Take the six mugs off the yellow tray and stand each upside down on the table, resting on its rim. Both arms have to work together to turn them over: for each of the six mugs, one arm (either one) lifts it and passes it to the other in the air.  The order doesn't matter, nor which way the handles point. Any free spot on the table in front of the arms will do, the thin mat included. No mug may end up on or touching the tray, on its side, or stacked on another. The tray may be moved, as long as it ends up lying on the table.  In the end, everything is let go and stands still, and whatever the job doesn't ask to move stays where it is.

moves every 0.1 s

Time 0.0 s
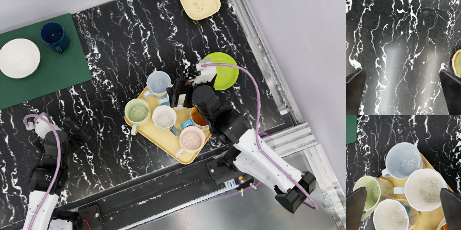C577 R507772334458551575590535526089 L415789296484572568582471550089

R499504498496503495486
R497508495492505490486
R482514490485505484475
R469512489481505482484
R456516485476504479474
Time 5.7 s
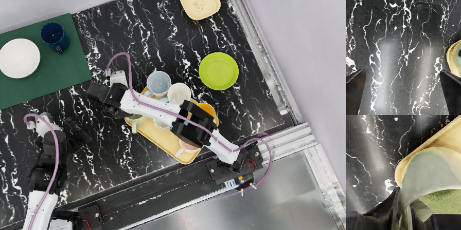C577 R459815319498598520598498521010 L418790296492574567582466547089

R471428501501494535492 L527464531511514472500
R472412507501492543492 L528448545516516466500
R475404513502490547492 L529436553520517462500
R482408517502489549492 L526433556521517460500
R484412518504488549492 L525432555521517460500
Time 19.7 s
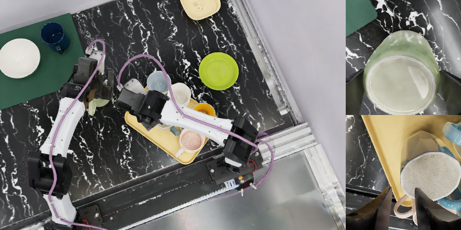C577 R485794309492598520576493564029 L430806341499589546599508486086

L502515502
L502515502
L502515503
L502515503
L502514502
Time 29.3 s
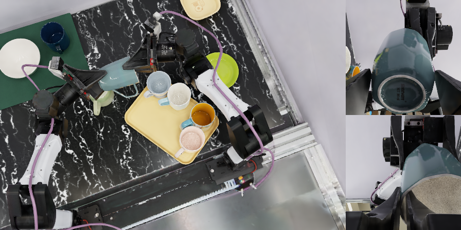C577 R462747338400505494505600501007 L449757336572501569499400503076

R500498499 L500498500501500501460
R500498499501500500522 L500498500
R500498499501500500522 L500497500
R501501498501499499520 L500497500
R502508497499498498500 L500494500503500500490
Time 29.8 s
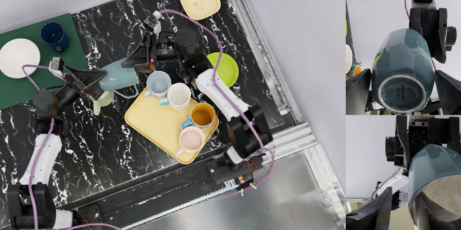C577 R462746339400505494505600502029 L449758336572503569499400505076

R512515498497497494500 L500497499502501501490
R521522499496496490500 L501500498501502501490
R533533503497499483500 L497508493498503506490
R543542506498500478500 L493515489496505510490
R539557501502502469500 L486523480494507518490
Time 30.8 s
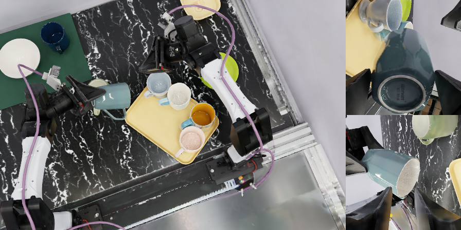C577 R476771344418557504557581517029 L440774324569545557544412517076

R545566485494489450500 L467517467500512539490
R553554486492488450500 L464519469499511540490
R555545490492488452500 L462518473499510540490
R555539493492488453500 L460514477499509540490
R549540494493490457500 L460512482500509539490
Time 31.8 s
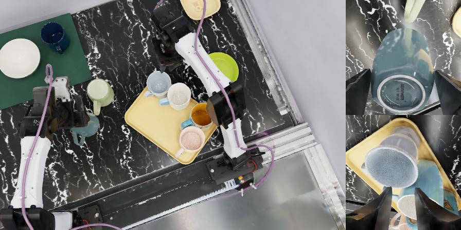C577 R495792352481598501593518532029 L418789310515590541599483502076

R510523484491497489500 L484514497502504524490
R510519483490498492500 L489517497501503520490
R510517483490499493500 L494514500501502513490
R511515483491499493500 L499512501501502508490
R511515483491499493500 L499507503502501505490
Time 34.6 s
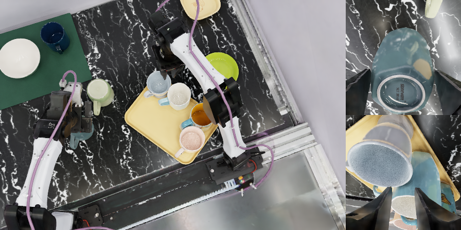C577 R497798348489599493593513534029 L417797309498592539600504495076

R493527510504501503500 L500514505
R495536508503500502500 L500515506
R497538504 L499516506
R499536503501501501500 L499517505
R500529501 L499516503500500499490
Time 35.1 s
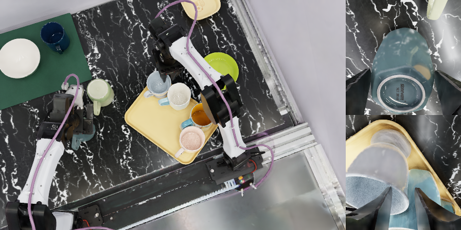C577 R497809349489599494593513534029 L417802308498592540600504495076

R501522500500501500500 L499514502
R501515499 L500509502499500499490
R502510498 L500507501
R502509498499500499472 L500504501498500499514
R503508497499501499472 L499502501499500499513
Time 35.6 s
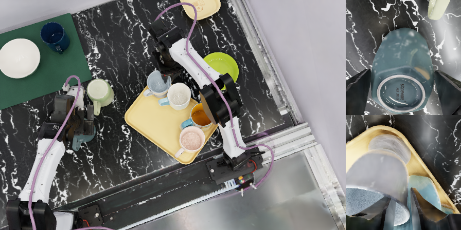C577 R496811349488599494593513534014 L417804308498592540600504495081

R503507497499501499482 L500502501499500499513
R504507496498501498493
R503505495498500499492 L500502497497500499500
R501503495497500500492 L501503495496501499500
R494493495498500507492 L504495490494501495500
R486483494499499513492 L507487486493501491500
R472466495502499525492 L511467489494501481500
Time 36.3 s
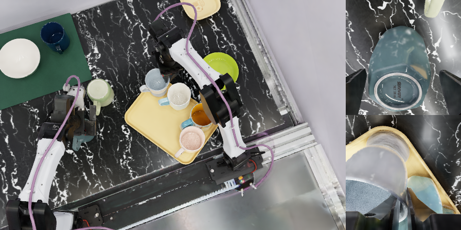C577 R496811349487599494593514534009 L418804307500592539600502495088

R458450496505499537492 L513448495498499473500
R442437497510500549492 L513434509503496465500
R430426501515501558492 L516430518506495460500
R424425499517501562492 L518438524506494457500
R425428493516499562492 L518447528505494455500
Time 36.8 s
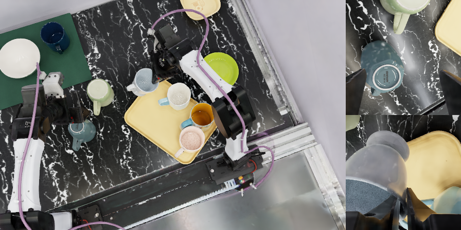C577 R484803346453588500583545534009 L419782315527583549595470497088

R432430487512495560492 L518457531503495455500
R438428482509491559492 L517460534503495454500
R449416483508487559492 L517456538506495455500
R458406484509484560492 L516448540509495456500
R470397485511482559492 L516443540512496456500
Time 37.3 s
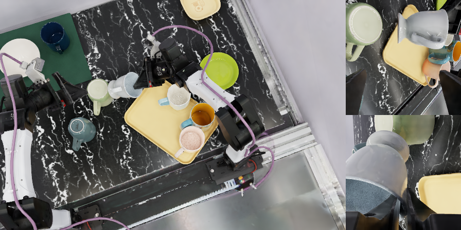C577 R465795339414550502548581533009 L424769328558555560568427502088

R478392484512480558492 L515441539512496457500
R489397484511480553492 L515447533511497457500
R497403486511480549492 L514456526508498458500
R502420489508482542492 L511469519505498461500
R504438491505484535492 L510475514504499464500
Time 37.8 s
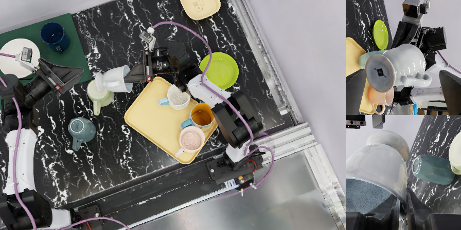C577 R458775338401511494507592538009 L428755338569520570533406496088

R505454493502487527492 L509485509501500470500
R506464494502491521492 L508493505499500474500
R507468495504494514492 L507504502496502481500
R507470496507497510492 L505513501493501486500
R506472498508499508492 L502513502494501491500
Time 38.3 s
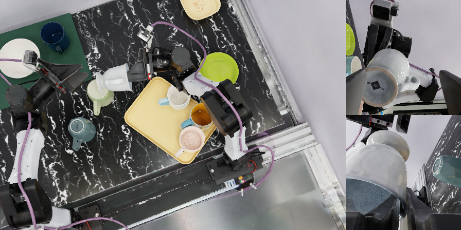C577 R457771337402494483489595530009 L431753340570500571504400496088

R505475500508500508492 L501512502495501495500
R505475500508500507492 L500510502496501497500
R505476500508500507492 L500510502496501498500
R505477501508501507492 L500511502496501498500
R505477501508501507492 L500511502496501498500
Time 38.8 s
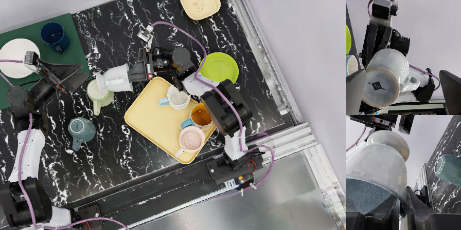C577 R457770336402493483488595530009 L432754340570499571501400498088

R504478501508501507492 L500511502496501498500
R503480500507501506492 L500509501497501499500
R501482499506500505492 L500505500
R500486499505500503492
R500489499504500502492
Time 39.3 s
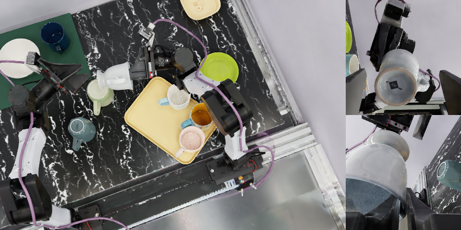C577 R458766337402489483483592535009 L431756341571500571500400501088

R500493499
R500496499
hold
hold
R500503500
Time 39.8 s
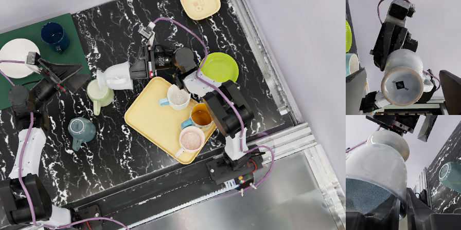C577 R458764337402488482482591537009 L432756341571500570500400501088

R500503500
R500503500
R500503501
R500502501
R500502500
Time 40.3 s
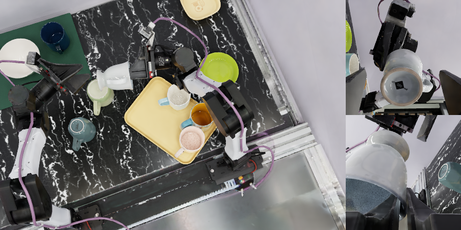C577 R458764337402488482482591537009 L432756341571500570500400501088

hold
hold
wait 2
L506501506500496501500
L513504512499493502500
L528504506499498502500
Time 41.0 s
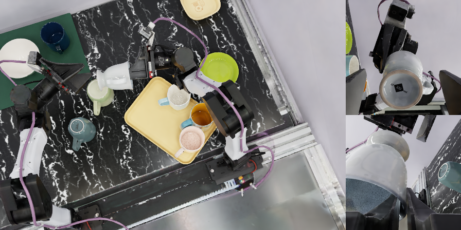C577 R458765337402489482483591537009 L434757341570501571501400500088

L539504498499504501500
L537503484499513501500
L531502474499520501500
L517501477499516501500
L508501483499512500500
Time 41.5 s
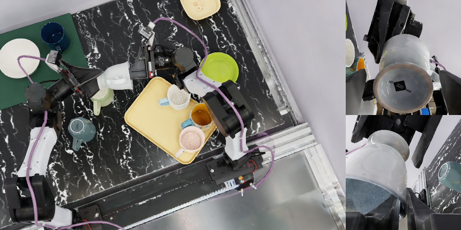C577 R458765337402489482483591537009 L446757336580501559501400500088

L503501491499506500500
L501500495499503500500
L500500497
L500500498
hold
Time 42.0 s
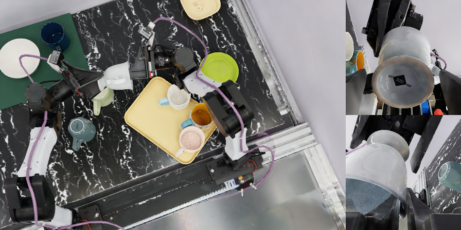C577 R458765337402489482483591537009 L447757335583501556501400500088

hold
hold
R500500500 L500500500499500500460
L499500500499500500460
L499499500500500500460
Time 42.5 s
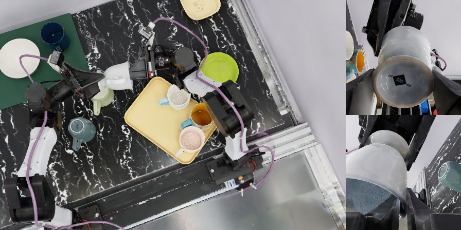C577 R458765337402489482483591537009 L447757335583502556501400501065

L500499500500500500460
L500499500500500500460
L500498500500500500460
R500499500500500501520
R500499500500500501520
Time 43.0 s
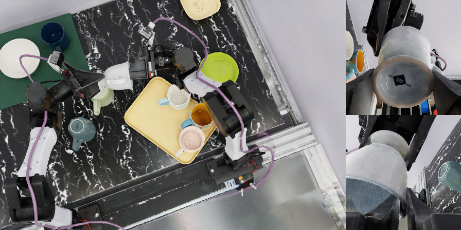C577 R458764337402488482483591537018 L447758335583502556501400502065

R500501500499500500519
R500507501498500498500 L500495500
R507515503496501493500 L500499500501500501490
R515522505494501488500 L500503499499501502490
R529533504491507481500 L493513497495500507490
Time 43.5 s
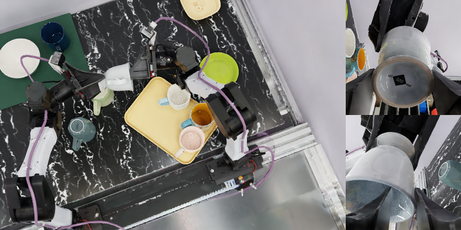C577 R460764337402491484486592536029 L447759334583504555502400505065

R540543501490512476500 L486522495492498512490
R542557488489518469500 L472528493490495522490
R537566477491523466500 L458529492492492530490
R530580462489523460500 L446524491494490538490
R529596453485523455500 L444517486497492543490
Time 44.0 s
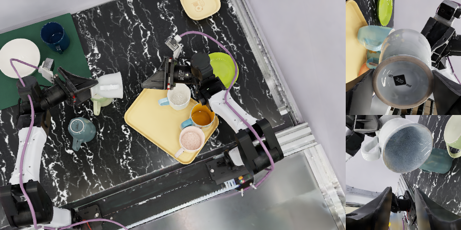C577 R475774332402518511521593531029 L435772332573535559528406521065

R533593448483518450500 L444513484496496545490
R541584446483515448500 L444512483494498545490
R549566451486513448500 L443511485490500544490
R554555453487511448500 L443513487486500543490
R556540459489510449500 L442515493484500542490
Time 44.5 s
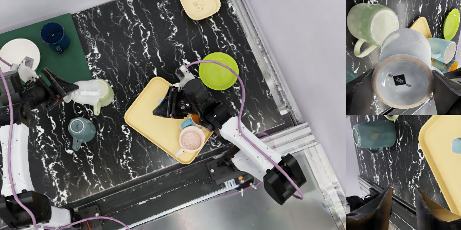C577 R487790314426562524566573514029 L415774329542571557570435529065

R556525464491509451500 L441519497482499541490
R555519467492509452500 L443524503484497541490
R555517469492510453500 L446525508487496541490
R550519471492510454500 L459530511490496538490
R545521474491511455500 L470533514493497535490
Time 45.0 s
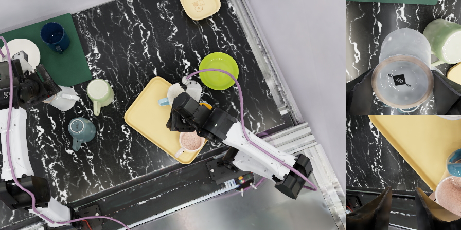C577 R501789303460587528592540507029 L397783330502591542589479541065

R536525478491510458500 L484535513495499528490
R530525481492509462500 L491538513497499523490
R523525486493507468500 L495536508497499516490
R518524489494506472500 L498532507497499512490
R513522491495504477500 L499520507499500507490
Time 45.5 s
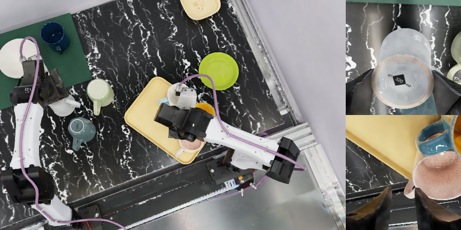C577 R506795298491597524600509498029 L397796330485593534592500540065

R510519492495502481500 L500510507501500505490
R510514494496501485500 L499505508502500503490
R511510495496501488500 L498503507501500503490
R511508495497500489500 L498502506501500503490
R511507495497499489500 L498502506501500503490
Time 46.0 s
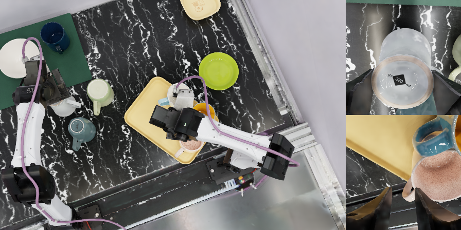C577 R506797298497597524600504496029 L397797330484593534592501539065

R511507495497499489500 L498502506501500503490
R511507495497499489500 L499502506501500503490
R510507495497499490500 L499502505
R509505496497500492500 L499501504
R507502497498500495500 L499499502
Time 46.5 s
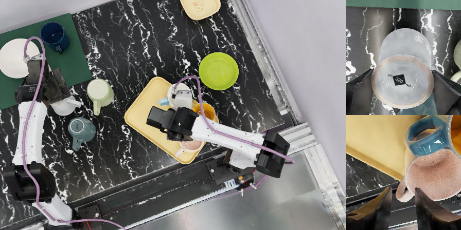C577 R508799297505598521600496497029 L397798331482592535592503539065

R504500499 L499498501
L499498501
hold
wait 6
R494507503501499503500 L499502504502500501490
R490514507502499505500 L498506507504500502490
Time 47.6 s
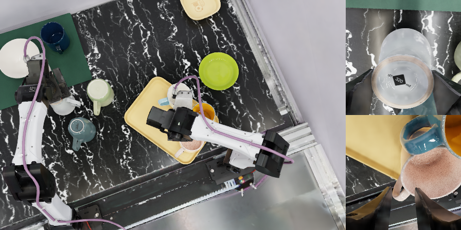C577 R508799296506598521600495497029 L396798332481592535592504539065

R489525507502499505500 L499511508505500502490
R493536506501500503500 L499517505504499503490
R499540504 L501522499502500503490
R501540503500500500500 L501522497
R503532502500499499500 L502518497
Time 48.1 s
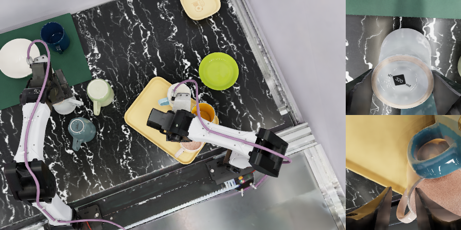C577 R507809297504598521600497496029 L396804333479590537592505539065

R505526500499499498500 L502514497501500501490
R506517500 L501508496
R507513500 L502506494499500501490
R507510500499500498471 L502505492498500500524
R507508500499500498471 L503504491498500500524
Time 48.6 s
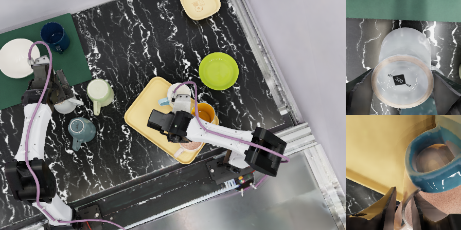C577 R507813297505598521600496496013 L396806334478589539592505540076

R506507499499499498482 L503503491498500500523
R506507500500499498495 L503503491
R506506500500499498494 L504504489497500500500
R507504499499500498494 L504504487496500499500
R504496494499498502495 L509496484495501495500
R501488490499497506495 L513489481495502491500
R491470485501494516494 L523471483499503482500
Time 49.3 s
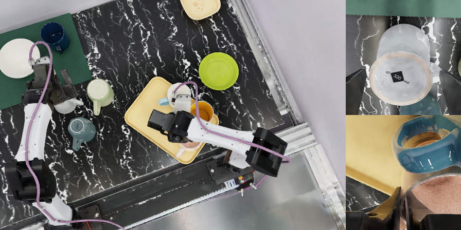C577 R507811297503598521600498497007 L398805333481591537592503538088

R480454481503491525495 L530453488504503474500
R464439481506487534495 L535439496510503466500
R450430485508484540495 L535433501514502460500
R438428495510483544495 L536440502515502457500
R429428502512480547495 L537450501514502456500
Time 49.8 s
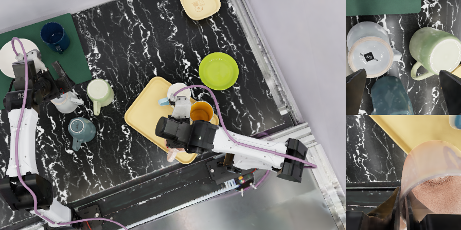C577 R496793293465590528594532512007 L406786336513584552588466533088

R430426511514478549495 L538456501513503456500
R432421516516475551495 L538455505514504456500
R439417525518476552495 L538453504515504457500
R446417528520475553495 L537452503515505457500
R452418528523474552495 L536447502516505457500
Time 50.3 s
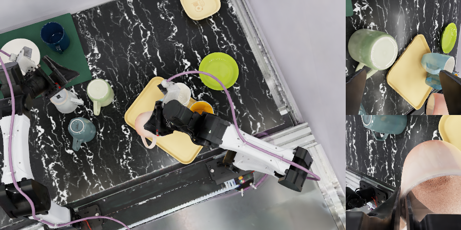C577 R477775303426561528567567533007 L416774340546560565564426522088

R457414527525474553495 L535440503518506458500
R461413527527474552495 L534437501519506459500
R465414528528475551495 L534436498519506461500
R471422526527477546495 L531445494517507464500
R477428525526480543495 L528453491515507467500
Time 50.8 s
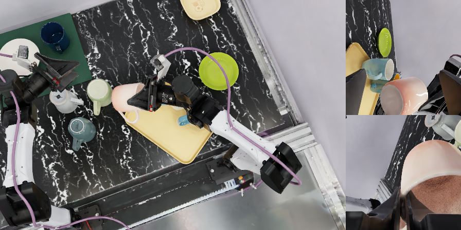C577 R464761320405522522530581550007 L425758344564522574527404505088

R483436521523483538495 L524468489511507472500
R487443517521485533495 L520481487507507477500
R492452510517489526495 L515495487502506483500
R495457506515491521495 L511509489497505487500
R499454498515493518495 L508515491495504491500
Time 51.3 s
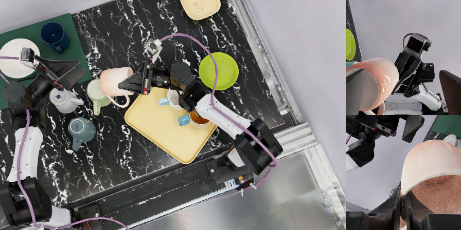C577 R457760331401504516512584553007 L430752342568500573505400496088

R502452495515494516495 L507517493494504494500
R504452492516495515495 L506517495494504496500
R504453492516495514495 L505517495494503497500
R505455492515496514495 L505518495494503498500
R505456493515496513495 L505519495494503498500
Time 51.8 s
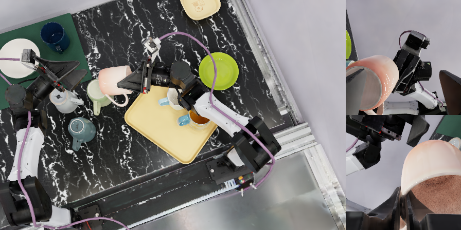C577 R457758331401501514509583554007 L430752342569498573502400496088

R504458493514497513495 L505517496495503498500
R504464494513498511495 L503512497496503498500
R504471494510499509495 L502505498
R504478495508499507495 L500500499
R503484498506500505495 L500497499
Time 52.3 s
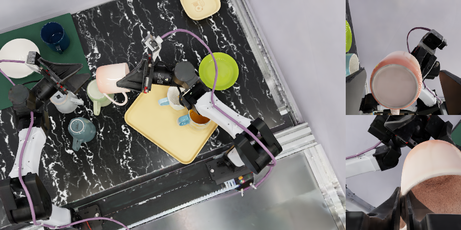C577 R457749329401491509499578563007 L432757341571501570500400501088

R501491500504501504495 L499498500
R500497502
R499502502
R499504503
R499505503
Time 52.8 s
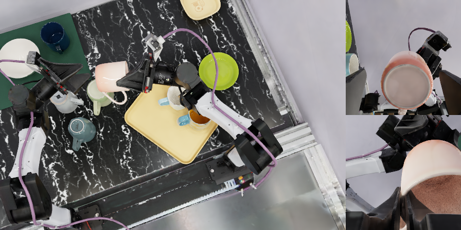C577 R458746328401487508496575566007 L432756341571500570500400501088

R499506503498501498495
R499506503
R499505503
R499505503
R499505502
R499505502
R499504501
R500503501
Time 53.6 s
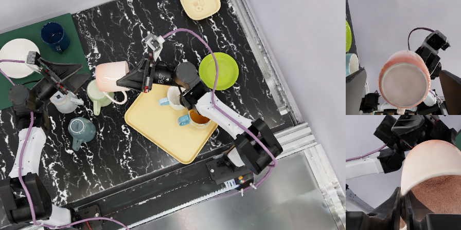C577 R457747329401488509497576565007 L432756341571500570500400501088

R500502500
hold
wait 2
L503500508499494500500
L507500516498489499500
L518500516498490499500
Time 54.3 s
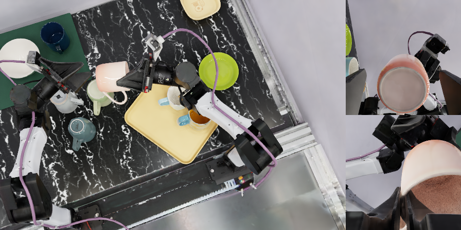C577 R457747329401489509497577564007 L433756343569500573500400501088

L528500512498493500500
L533500499498503500500
L535500488499510500500
L527499478499516500500
L521499471500520500500
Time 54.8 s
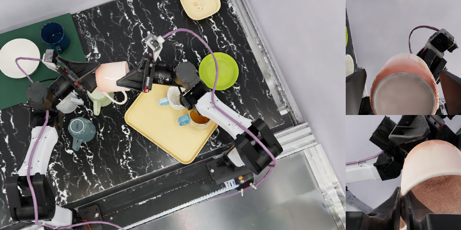C577 R457747329401489509497577564007 L445757341573501568500400502088

L512499476500516500500
L506498483500511500500
L502498490500506500500
L502498493500504500500
L501498494500504500500
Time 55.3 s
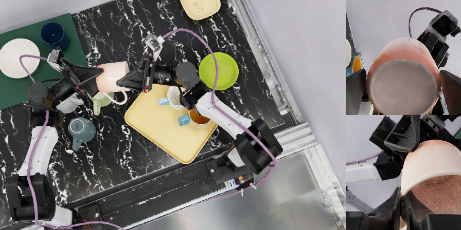C577 R457747329401489509497577564007 L447757338580501560499400502088

L501498495
L501498495
L500498496
L500499497
hold
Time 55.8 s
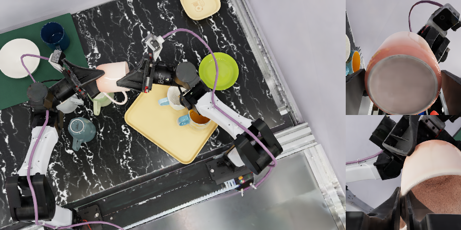C577 R457747329401489509497577564007 L448757336582501557499400503088

L498499501
L498499502
L498499503
L498499503
L498499502
L498499502
L498499502
L498499502
L498499502
L499499501
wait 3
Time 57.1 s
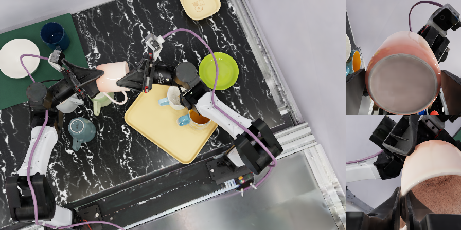C577 R457747329401489509497576564007 L448757336582501557499400502088

R500499500 L500498501500499500460
R500498500500500501495 L500498500500499500460
R500497500 L501499500500500500460
R500498500 L500498500500500500460
R500498500 L500499500500500500460
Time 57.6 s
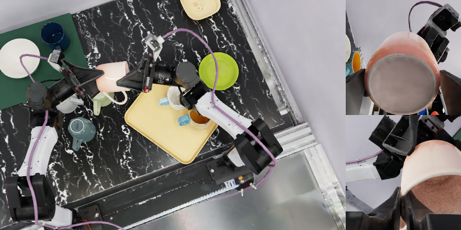C577 R457747329401489509497576565007 L448756336582501557500400502086

hold
R500498500500500501523 L501499500
R500498500500500501523 L501499500
R500502498499499499520
R500511498497498496500 L502497498
R508520496497495490500 L502500497
